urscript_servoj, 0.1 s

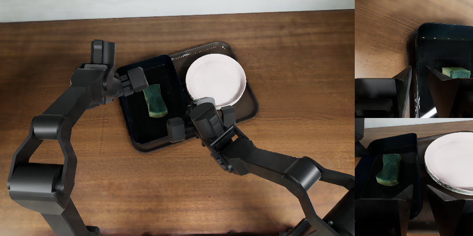R joints 38 102 41 21 12 22, 359 -13 62, 72 30 -63, 25 -95 -17, 23. L joints -6 115 76 -28 0 -23, 447 199 51, 38 -5 -92, 25 -96 15, 23. Camera 67 26 791, 36 1 -93, -4 -100 -2
servoj([0.6627, 1.7843, 0.7185, 0.3611, 0.2076, 0.3874]) # right
rq_move(186) # right
servoj([-0.1064, 2.0033, 1.3201, -0.4946, 0.0034, -0.3936]) # left
rq_move(186) # left

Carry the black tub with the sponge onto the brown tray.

servoj([0.7034, 1.5771, 0.7907, 0.0045, 0.2268, 0.4105]) # right
servoj([-0.0930, 1.9053, 1.3602, -0.6262, -0.0018, -0.3801]) # left
rq_move(187) # left
